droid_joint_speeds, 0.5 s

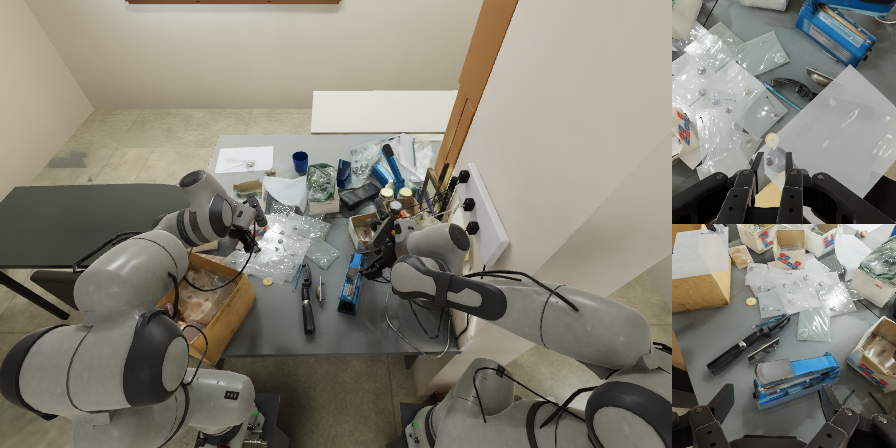R joints 56 -35 -37 -160 12 159 -51, 415 -83 279, 30 53 -79, 87 -50 -1, 88. L joints -1 -19 5 -142 -16 128 73, 457 289 270, 10 -25 -96, -88 -47 3, 25. Camera -127 -9 1127, 63 3 -77, 6 -100 0

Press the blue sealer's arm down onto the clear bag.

[-0.03, 0.01, 0.04, 0.00, 0.05, -0.01, -0.04, 0.00, 0.14, -0.11, 0.16, -0.04, 0.15, -0.13, 0.26, 1.00]
